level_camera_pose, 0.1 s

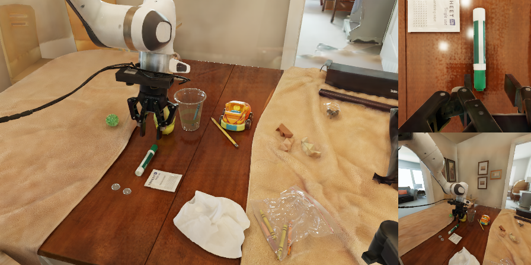R -131 535 747, -10 94 -33, -96 -1 27, 44. Camera 595, 0 58 82, 100 0 0
R467634437490594467404499527044

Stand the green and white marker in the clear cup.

R468633437491594467404500527044
